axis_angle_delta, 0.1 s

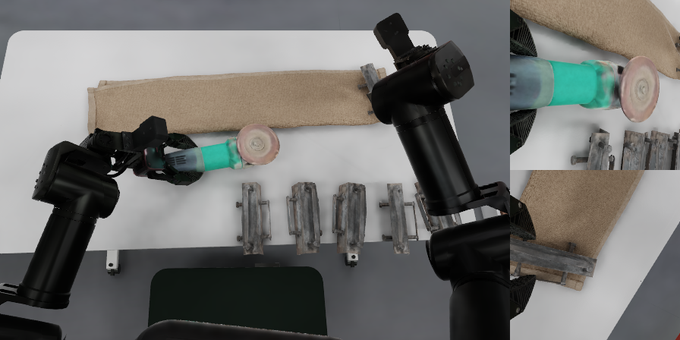R 604 -356 101, 43 -9 -90, 43 -86 28, 44. L 446 92 22, 15 -71 -69, -98 -20 0, 59. Camera 152 -2 858, 31 -5 -95, -1 -100 4

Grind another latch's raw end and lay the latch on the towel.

right position: -2.0 -1.4 0.9; rotation: -0.10 0.02 0.99 10.0; gripper: 4.5
left position: 0.0 0.0 0.0; rotation: 0.04 0.94 0.34 0.1; gripper: 1.8
